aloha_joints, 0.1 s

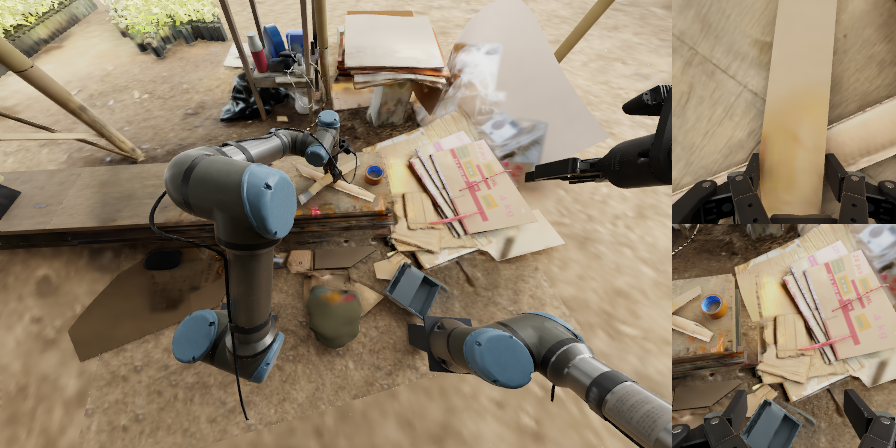R joints -73 -53 -112 -79 84 15, 365 -432 428, 47 0 -88, 0 -100 -1, 88. L joints -103 -132 -79 -60 92 34, 672 84 25, -1 0 -100, -73 -68 0, 62. Camera 76 5 770, 42 5 -91, 6 -100 -2
[-1.792, -2.306, -1.371, -1.050, 1.598, 0.592, 0.71, -1.282, -0.928, -1.950, -1.379, 1.461, 0.265, 1.00]

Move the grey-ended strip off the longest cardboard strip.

[-1.792, -2.300, -1.373, -1.050, 1.598, 0.592, 0.25, -1.282, -0.928, -1.950, -1.379, 1.461, 0.265, 1.00]
